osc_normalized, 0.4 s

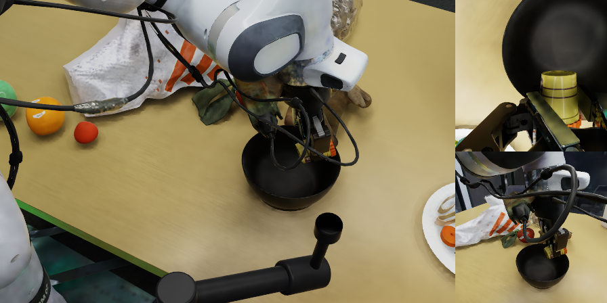R 428 -283 117, 6 -15 -99, 72 69 -6, 40. Camera -214 -512 863, 56 34 -75, 52 -86 0

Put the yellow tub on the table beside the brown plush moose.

[-0.004, 0.001, -0.002, 0.000, 0.009, 0.002, 1.00]
